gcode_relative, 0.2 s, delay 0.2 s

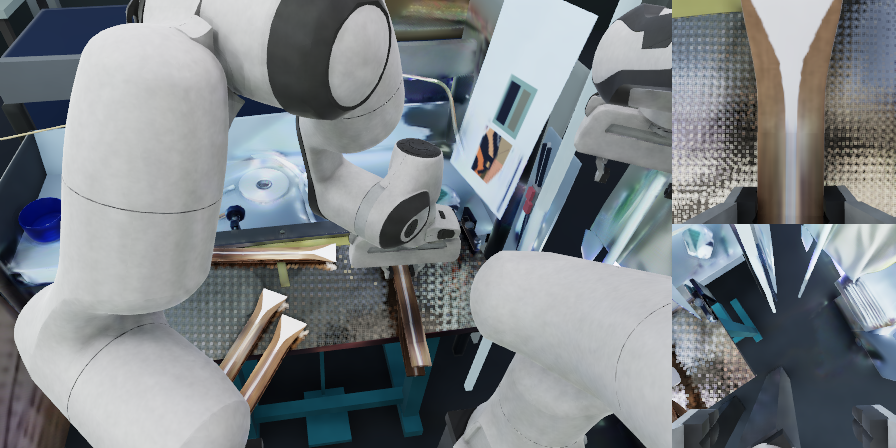R 226 -427 320, 1 0 -100, -53 -85 0, 78. L 325 -131 52, -3 1 -100, -4 -100 -1, 32. Camera -230 71 744, 71 -10 -70, -14 -99 0

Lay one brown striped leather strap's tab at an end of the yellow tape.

T2 G91 G1 X0.2 Y-0.4 Z-6.9 A0.3 B-0.4 C0.1 S21.3
